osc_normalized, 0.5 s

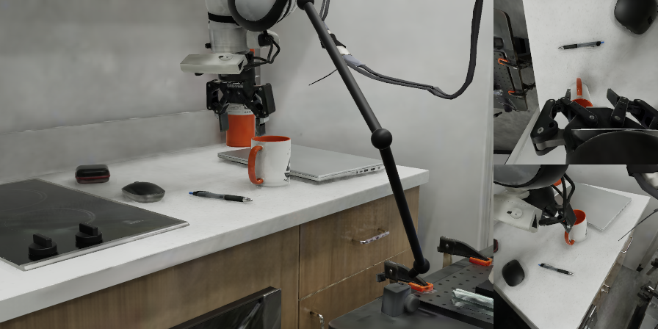R 545 149 116, 4 -17 -98, 98 19 1, 83. Camera -412 1067 316, 70 -68 -20, -70 -72 0

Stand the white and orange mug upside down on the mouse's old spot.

[-0.001, 0.003, -0.002, -0.006, 0.000, 0.007, -0.99]
